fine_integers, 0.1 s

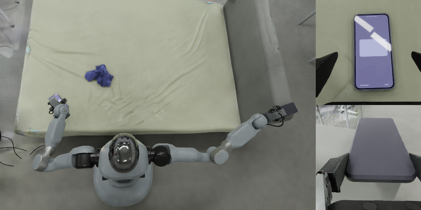R 264 -1121 542, 28 -91 -30, -96 -29 0, 79. L 451 537 86, 45 37 -82, 64 -76 1, 98. Camera -7 1 1723, 26 -17 -95, -4 -98 17
26429,-112104,54199,16772,-12362,12317,7916,45111,53703,8595,-26413,-9678,-8449,9840

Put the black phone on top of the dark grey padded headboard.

26322,-112939,54275,16686,-12423,12253,5616,45419,54475,8247,-26284,-9964,-8255,9840
